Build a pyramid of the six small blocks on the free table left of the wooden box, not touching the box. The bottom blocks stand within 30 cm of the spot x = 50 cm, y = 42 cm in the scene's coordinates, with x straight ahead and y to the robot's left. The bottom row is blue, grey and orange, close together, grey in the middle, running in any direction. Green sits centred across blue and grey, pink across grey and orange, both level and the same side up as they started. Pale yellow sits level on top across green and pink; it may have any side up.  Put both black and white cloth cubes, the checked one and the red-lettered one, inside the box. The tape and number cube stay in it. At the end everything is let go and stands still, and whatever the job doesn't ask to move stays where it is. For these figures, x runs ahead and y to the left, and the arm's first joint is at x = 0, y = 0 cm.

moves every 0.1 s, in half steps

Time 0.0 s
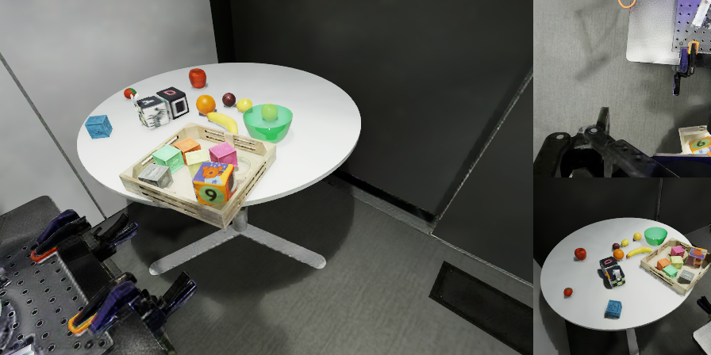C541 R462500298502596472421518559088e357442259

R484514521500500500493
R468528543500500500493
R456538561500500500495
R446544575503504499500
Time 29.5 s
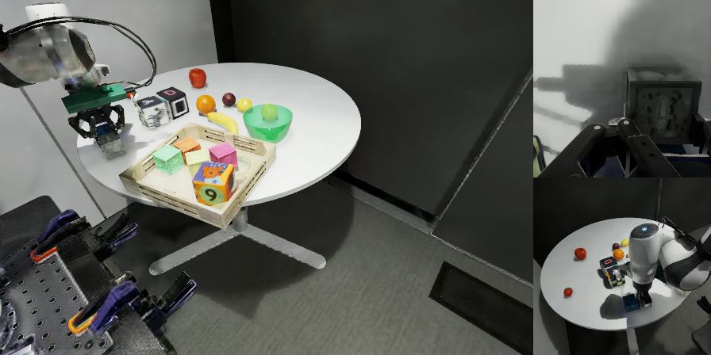C541 R376613418499600500421499439048e403463341

R502500512
R502498510
R503496508
R503498508
R504498506
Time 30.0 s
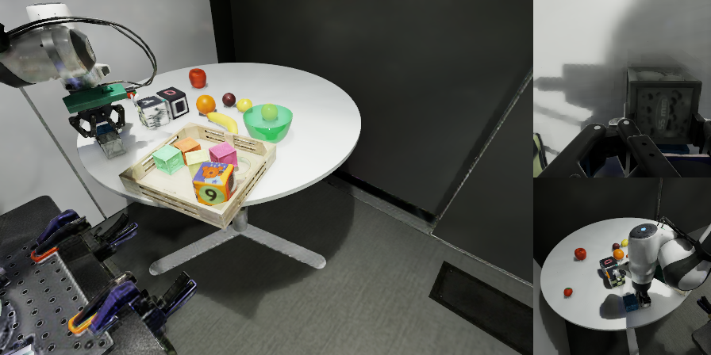C541 R376613419499600500421499439048e403464341

R503498503
hold
hold
hold
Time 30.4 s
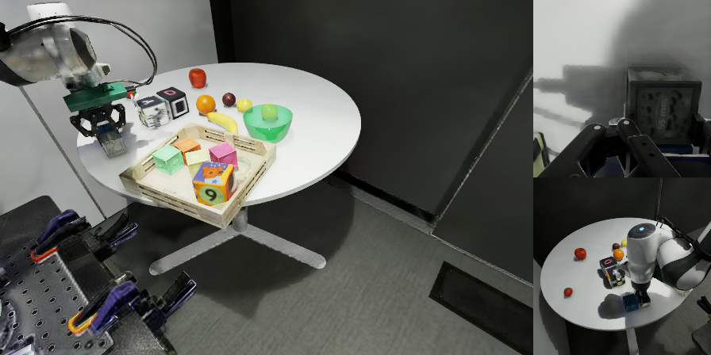C541 R376613419500600500421500439048e403464342

hold
hold
hold
R501500498500498500540
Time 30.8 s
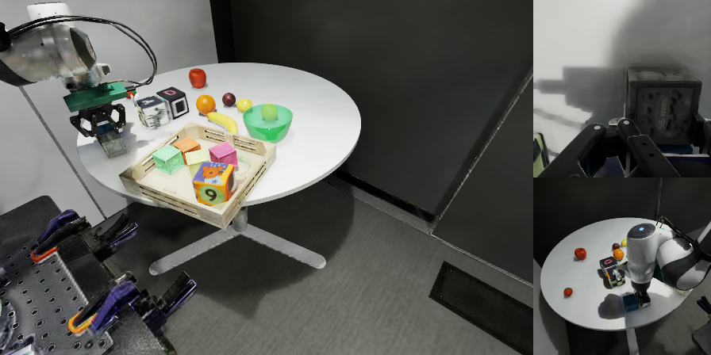C541 R376613419500600500421500439048e403464342

R501500498500498500540
R501496498500498500540
R500492500500498500531
R501466498500500500521
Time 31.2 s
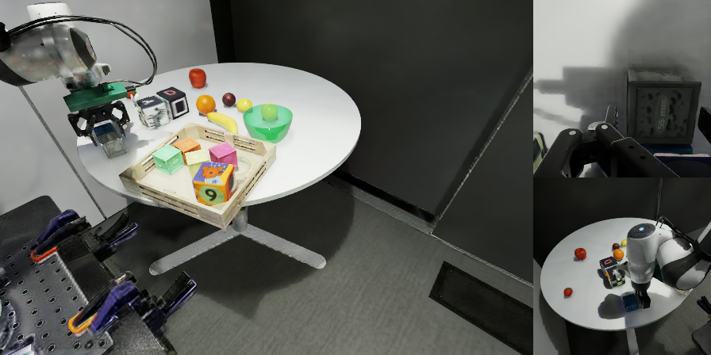C541 R376612419500600500421500438081e403464341

R499442497500500500512
R503414497
R508394492499504502500
R529394484499520502500
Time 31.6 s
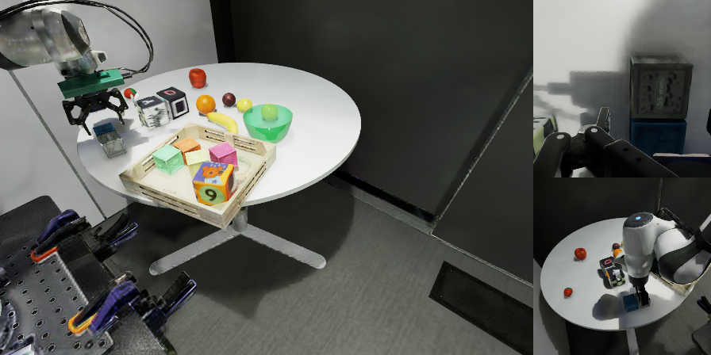C541 R376603422500600500420500440088e402460338

R547400472499536502500
R566420463499548502500
R577434457499554502500
R583448455500558500500
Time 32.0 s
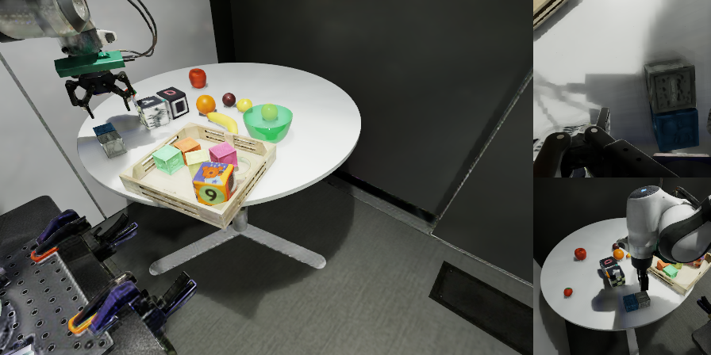C541 R386592421499600500410499457088e401453330

R583458455500560500500
R585466456500562500500
R588472458498564499500
R592478459498564499500
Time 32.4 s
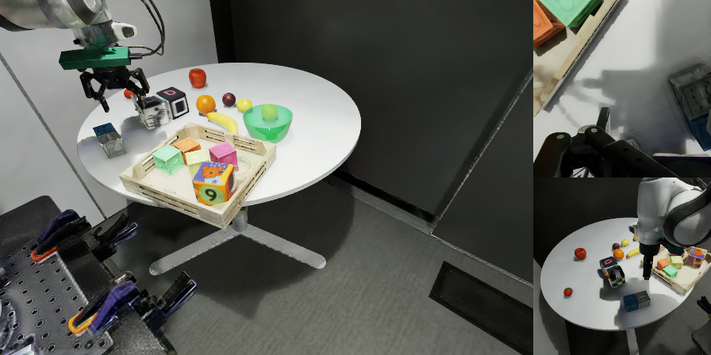C541 R399588418499600500401499484088e402450325

R593482462500564500500
R591488461500564500500
R590492463500564500500
R588496462500564500500
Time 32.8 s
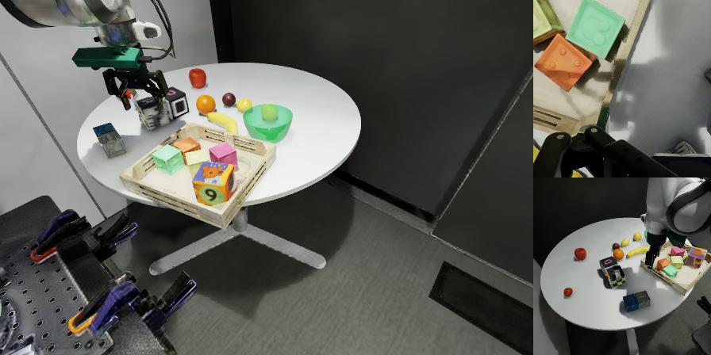C541 R413587415500600500401500513088e403449323

R587498466500564500500
R588502469502564501500
R588506473502564501500
R562502483504546502500
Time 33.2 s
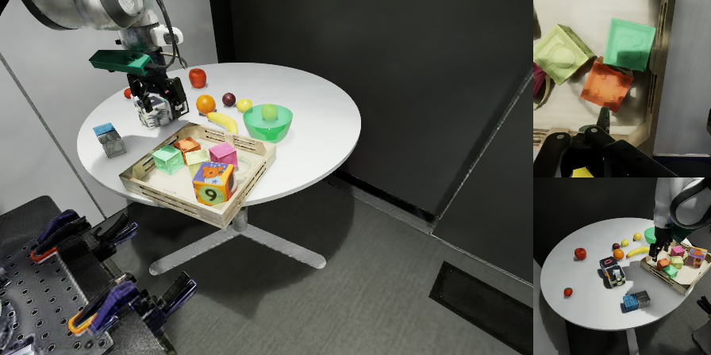C541 R427589411500600498408501540088e406449322

R555508489504544502500
R546514494504542502500
R545518496504540502500
R535518500506532502500
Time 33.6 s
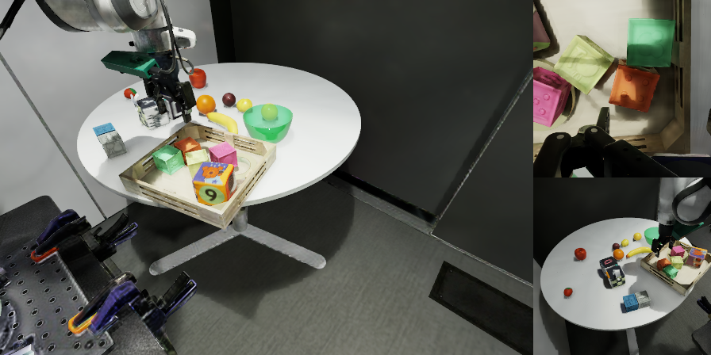C541 R434589409501600498416502554088e407449321

R527522503506526502500
R520526504506524502500
R517526505506522502500
R517526507506520502500
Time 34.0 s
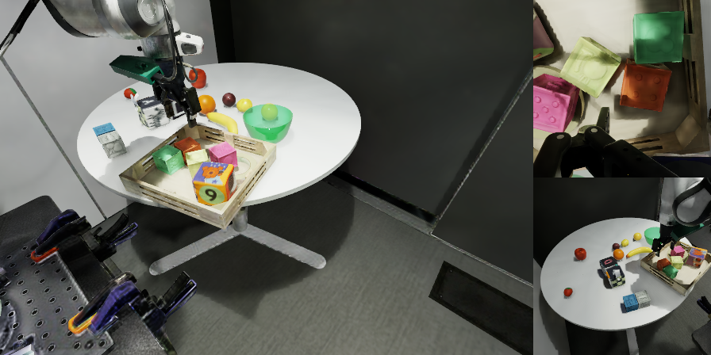C541 R438592408501600498421502561088e409451323

R515524506506518502500
R515522506506516502500
R515522506506516502500
R513520506504516502500
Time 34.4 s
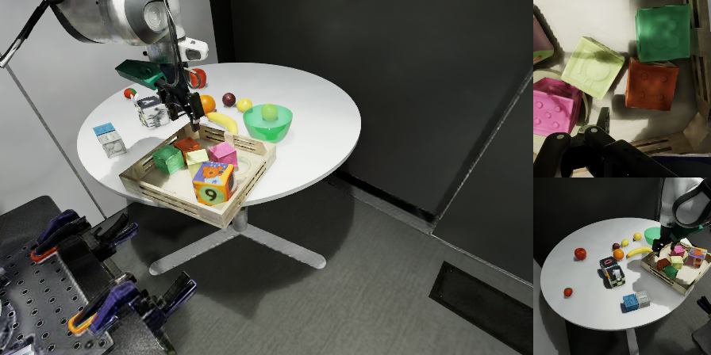C541 R439595408500600498424501565088e410452324

R510516507504514500500
R506510507504512500500
R503508508504510500500
R503506508504508500500
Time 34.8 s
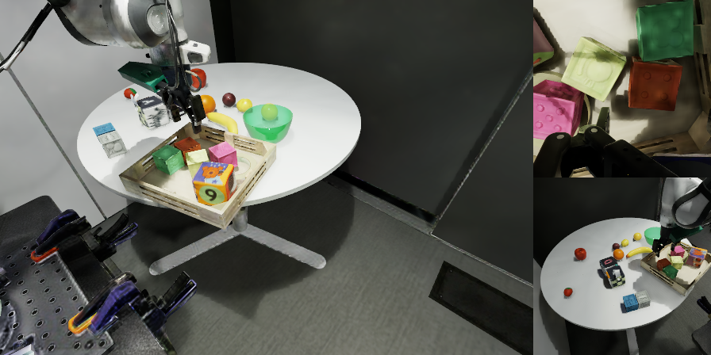C541 R440596408500600498425501567088e411453324

R503504508504508500500
R502504505504506502500
R499504502
hold
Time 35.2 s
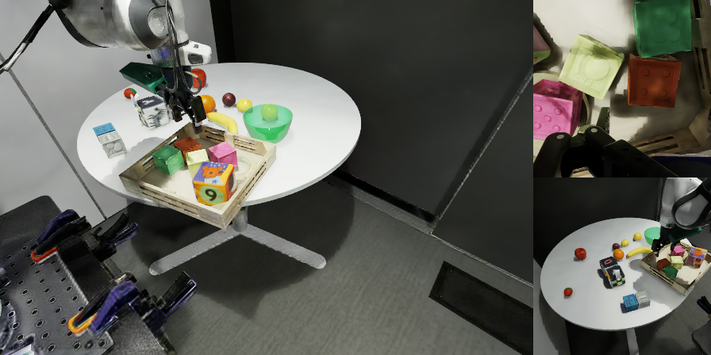C541 R441596409500600500427500569088e411453325

hold
hold
hold
hold
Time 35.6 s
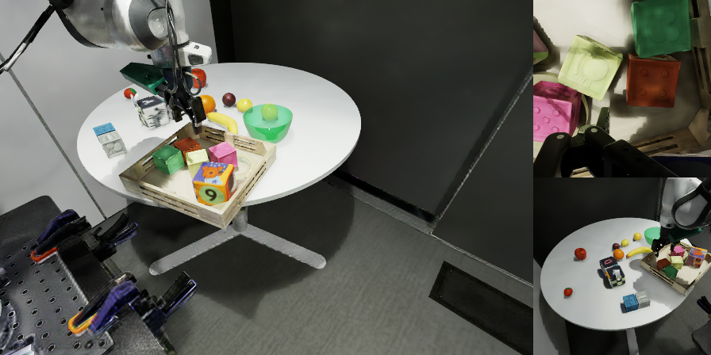C541 R441596409499600500428499569088e412453325

R500524500500500500475
R501544503500500500475
R501546503500500500479
R503552503500502500490
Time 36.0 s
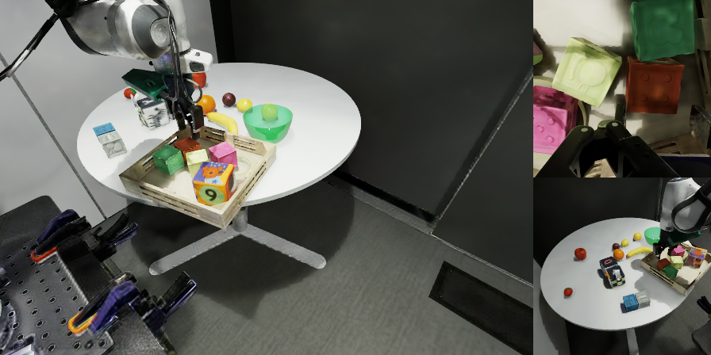C541 R440601409498600501428498570063e413455327

R504548506
R508542508
R508538508
R508528508
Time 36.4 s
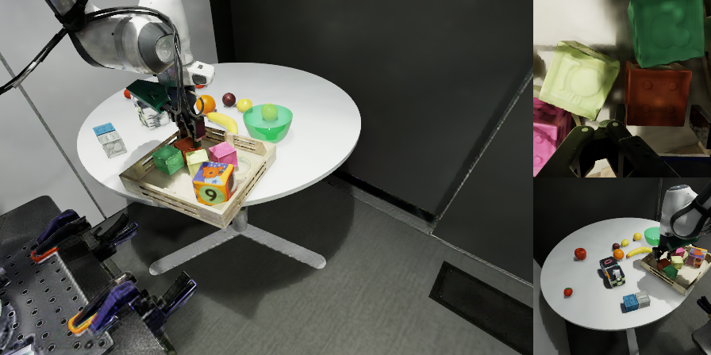C541 R440607409497600501429497571063e415459329

R507522505
R506520502
R506518501
R505520498
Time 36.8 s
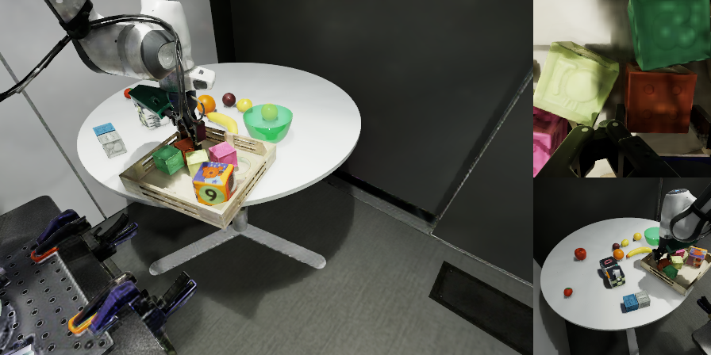C541 R440610409497600501429497571063e416460331

R505520498
R505516498
R504510500
R506504501
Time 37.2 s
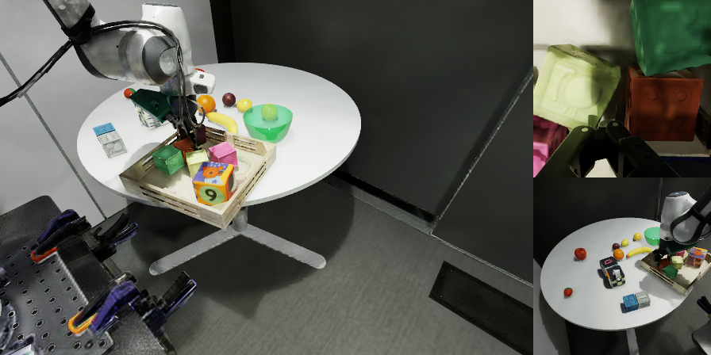C541 R440612408497600501429497571063e416461332

R506502501
R506500501
R504502502
hold
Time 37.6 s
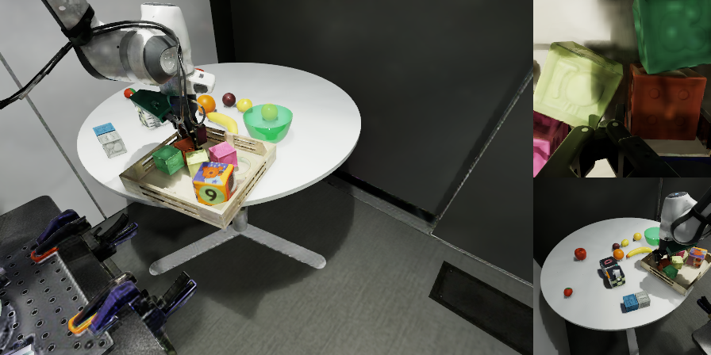C541 R440612408499600501429499570063e416461332

hold
hold
hold
hold
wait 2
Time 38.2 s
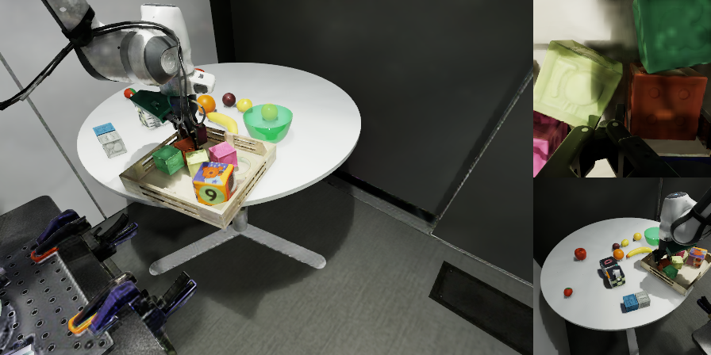C541 R440612409499600501428499570063e416462332

R500500500500500500460
R500500500500500500460
R500498500500500500460
R501498498500500500460
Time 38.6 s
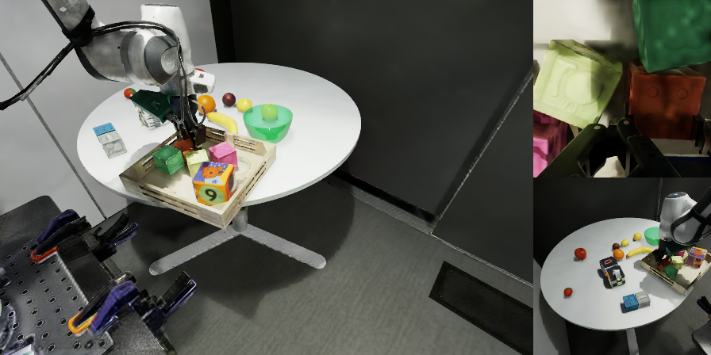C541 R440612409499600501428499570048e416462332

R501496498500500500460
R501492498500500500460
R501468498
R499442497
R499414497
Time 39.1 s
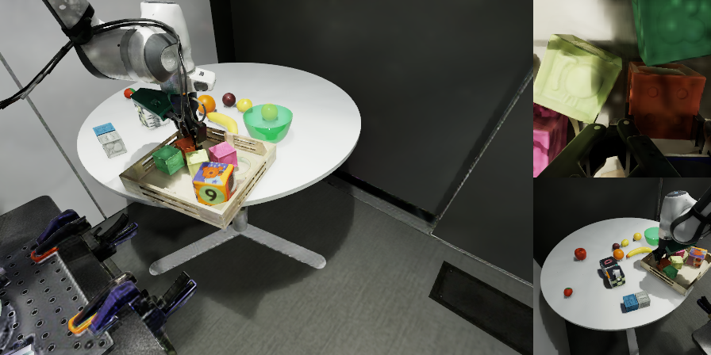C541 R441610410500600502428499570048e415460331

R495394491
R487382485497494503490
R480380480496488505490
R466386472496472505490
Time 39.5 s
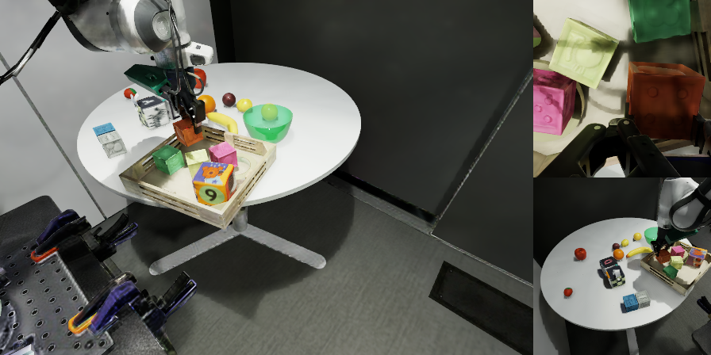C541 R442596413502600502427500568048e411454326

R455392467496458505490
R435408463496448505490
R422420459495442507490
R407440457495440507490
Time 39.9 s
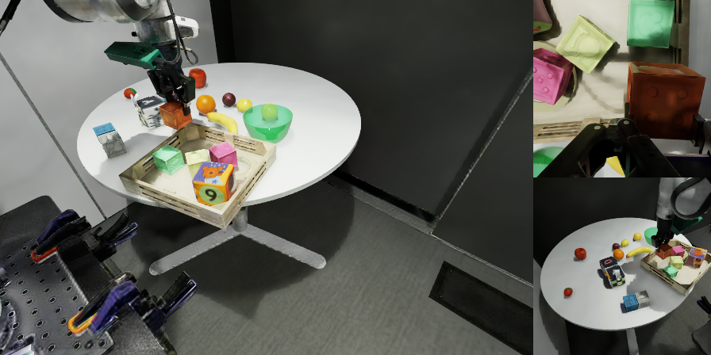C541 R435584413502600502413501549048e405448320

R401456457496440505490
R397476457496440505490
R397490455496442505490
R400504459496442505490
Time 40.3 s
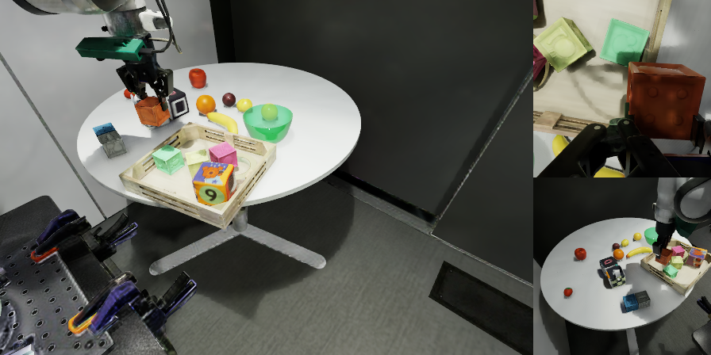C541 R420581410501600500403501523048e400445317

R405512463498440504490
R409520469501440503490
R412528472502440501490
R417536475500438500490
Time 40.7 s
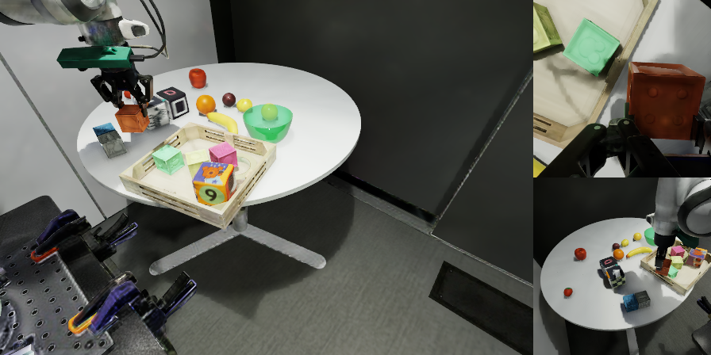C541 R406585408499600500400499495048e398444318

R421542476500438500490
R426554481500438500490
R428562484501438503490
R436572487501438503490
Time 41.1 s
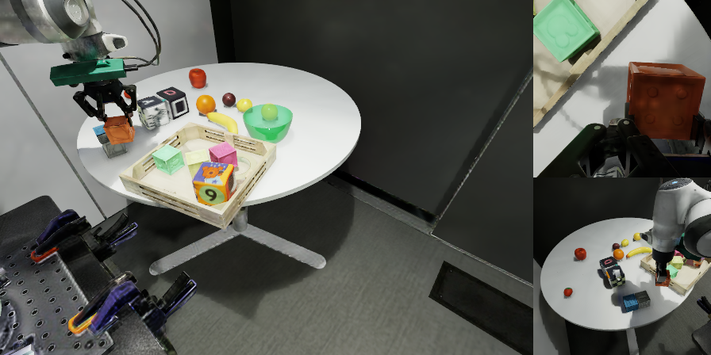C541 R395593406501600500406501467048e398446321

R442578488500438504490
R463556490500456504490
R475556491501464503490
R488552497501468503490
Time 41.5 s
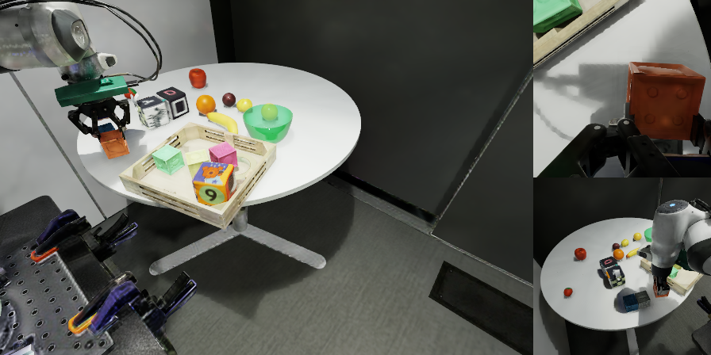C541 R389603404500600499415500448048e401451327

R491550500502470501490
R492538503499476502490
R490528513499484502490
R489520519502488501490
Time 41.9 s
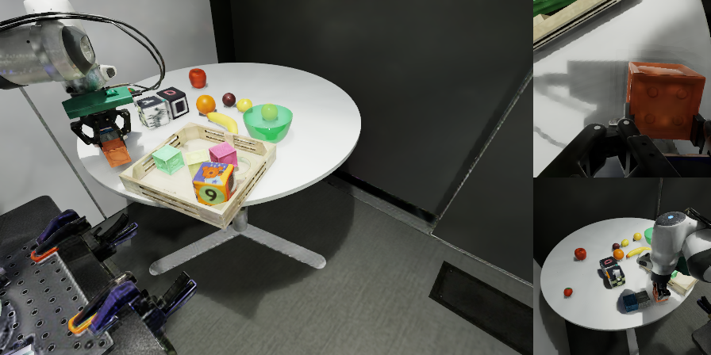C541 R387609404500600499419499441048e402455332

R490516524502492501490
R490514522502494501490
R491512520
R492512518
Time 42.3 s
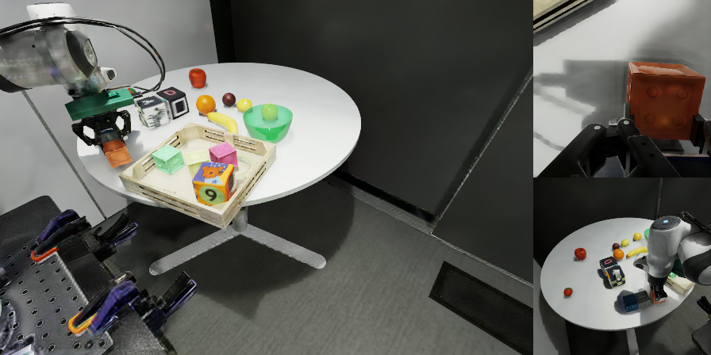C541 R385611406499600499421499439048e402457334

R492512518
R492510518
R494506515
R496502509
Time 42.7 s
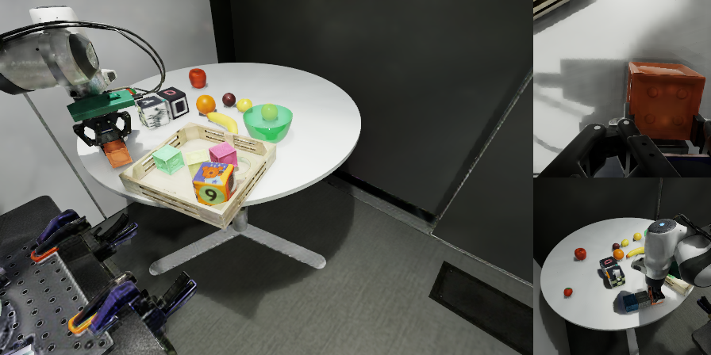C541 R384613408499600499421499439048e402458336

R499500506
R500498504
R502498505
R500498504
R501498503
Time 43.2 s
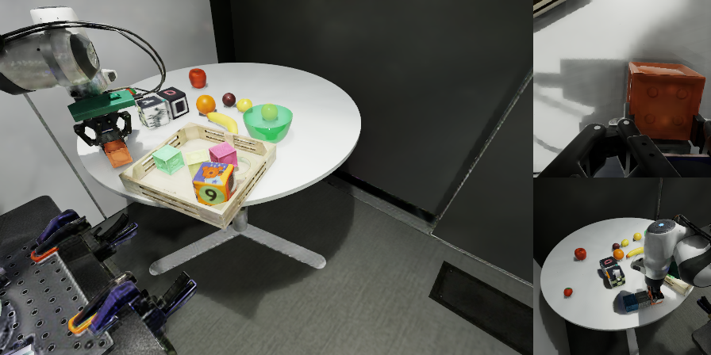C541 R384613408499600499421499439048e402459337

hold
hold
hold
R500498500500500500533
R500500500500500500533
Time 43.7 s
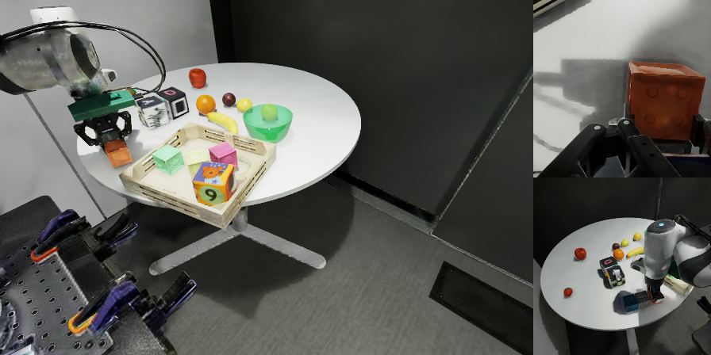C541 R384613409499600500421499439052e402459337

R500496500500500500533
R500492500500500500524
R501466498500500500514
R501440498
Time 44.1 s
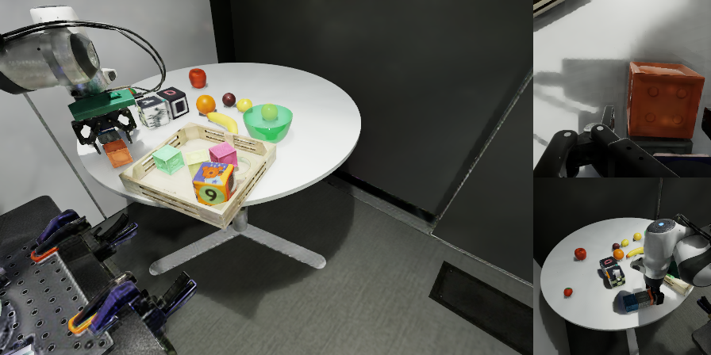C541 R384612409499600500421500439081e402458336

R500412496
R500392489
R518390473496494500500
R535394459494488499500
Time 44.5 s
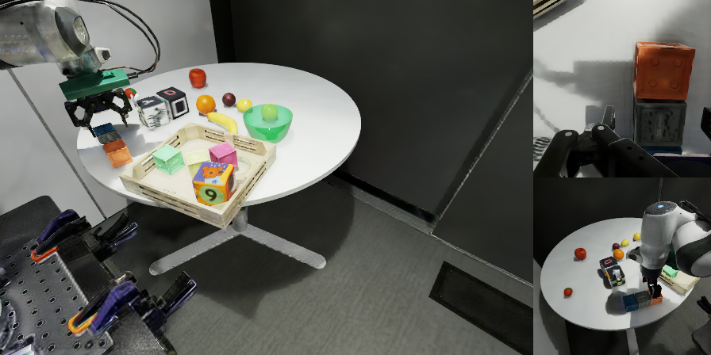C541 R384599413499600503420501439080e401452330

R559414445494484499500
R577434440492482499500
R586454437494480499500
R587466435493478501500
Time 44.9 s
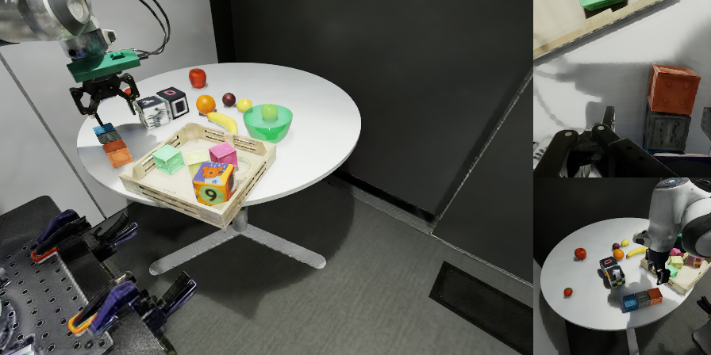C541 R396590410500600503425502434080e400447321

R586476437493478501500
R585482439493478501500
R585490441493478501500
R581494444494476504500
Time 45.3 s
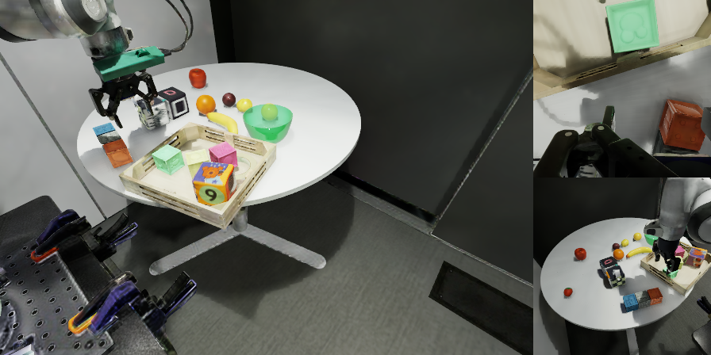C541 R410589405501600502431502428080e402445317

R554496451494482504500
R550502456494484504500
R542508459495484502500
R541510461497484503500
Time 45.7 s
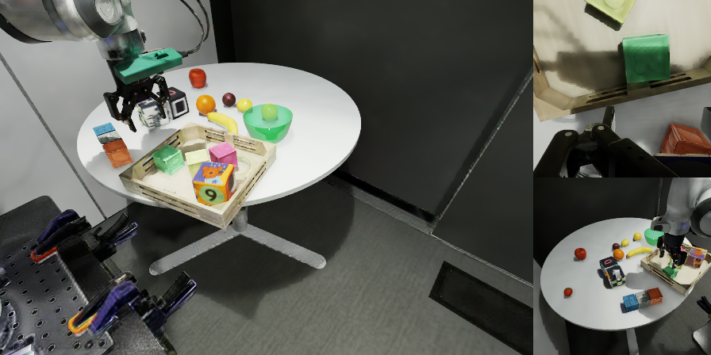C541 R419589401501600501436501423080e404445315

R531510468497488503500
R525516472497488503500
R519522478498488504500
R515526480498488504500
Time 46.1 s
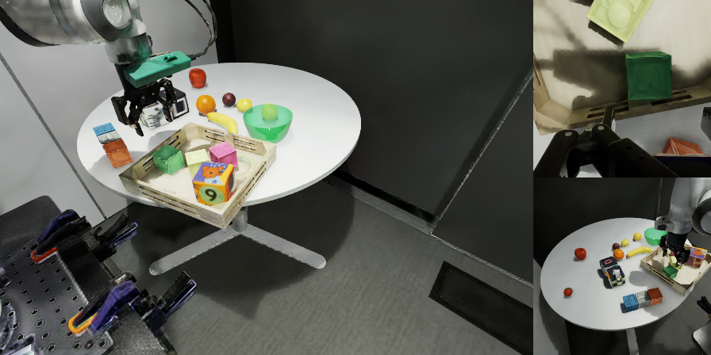C541 R423591398501600500438500422080e406445315

R513526484498490504500
R513526486500490504500
R512524488500490504500
R513522490501490503500
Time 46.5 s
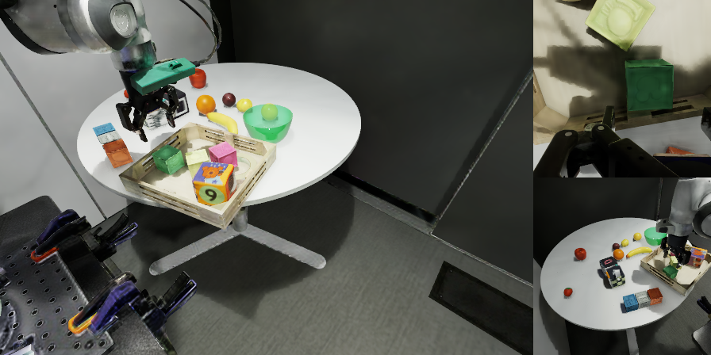C541 R425594397501600499440500420080e408447316

R513520490501492503500
R509514493501492503500
R507510494501494503500
R503506497501494503500
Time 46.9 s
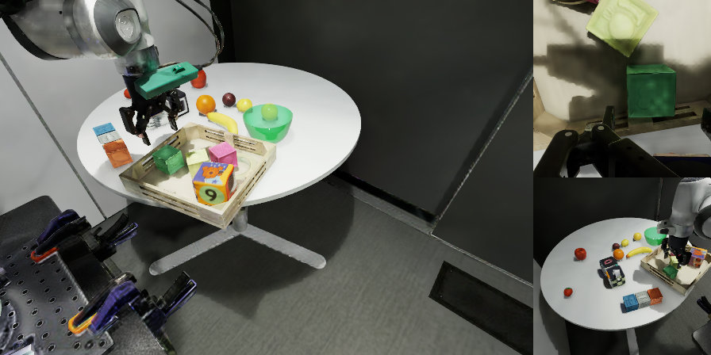C541 R426595396501600500440500420080e409447316

R503504497499494502500
R502504496499494502500
R502504496499494502500
R502504496499494502500
R503502497
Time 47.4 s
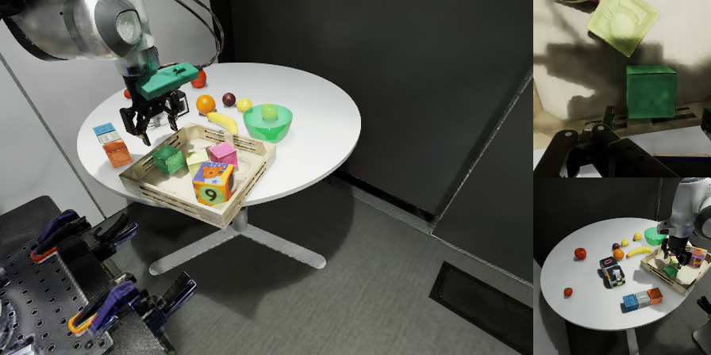C541 R426596396501600499442500419080e410448316

R503502497
hold
hold
R497498503
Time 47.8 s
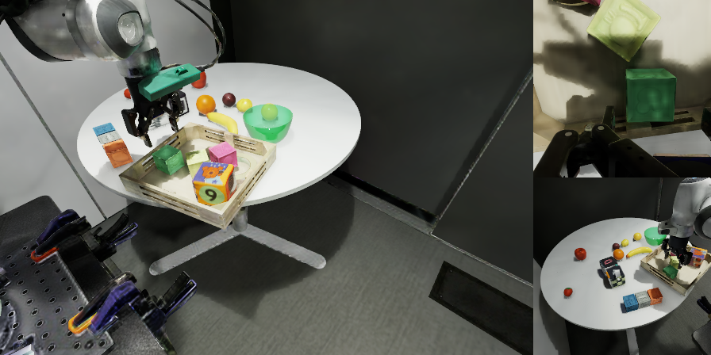C541 R427596396500600499443500418080e410448316

R497498503
R497498503
R497498503
hold
hold
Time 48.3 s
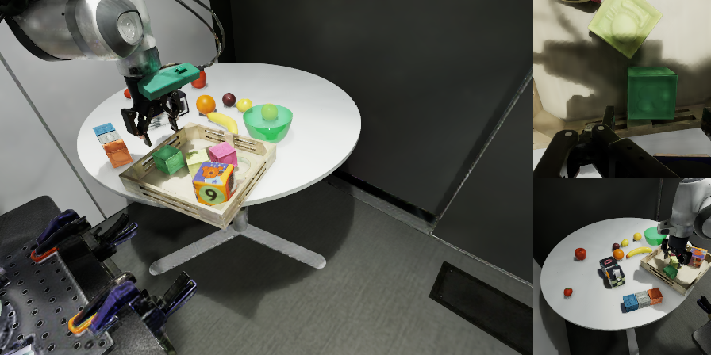C541 R426596396500600500443500418080e411448316

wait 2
R500524500
R498546504499498502500
R500546504
R503554508
R504552511
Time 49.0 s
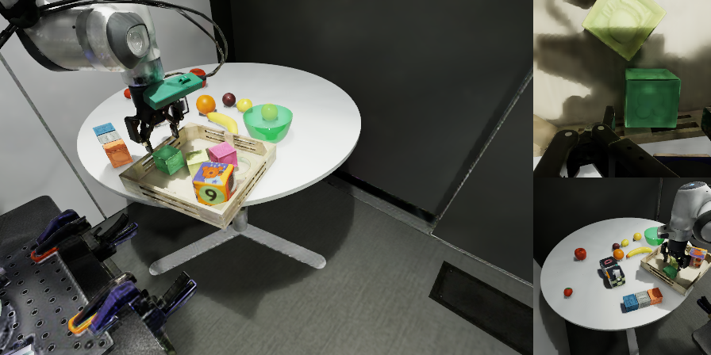C541 R426602396498600499445498417080e414451319

R503548512
R502542512
R502530512
R501524507
